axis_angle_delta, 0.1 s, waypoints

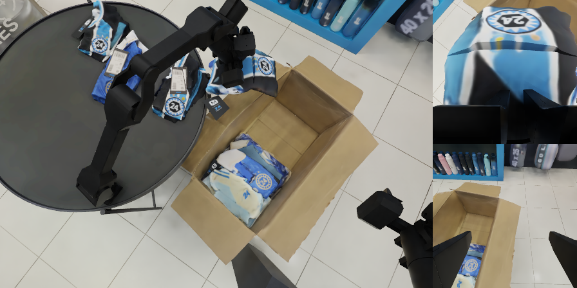R 347 -308 287, 76 0 -65, 2 -100 2, 86. L 550 178 88, 32 -34 -89, -80 -60 -6, 7. Camera 147 0 753, 21 14 -97, 55 -84 0

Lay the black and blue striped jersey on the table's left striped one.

right position: 0.0 0.0 0.0
left position: 2.3 24.9 1.1; rotation: -0.03 -0.09 1.00 35.7; gripper: 0.0
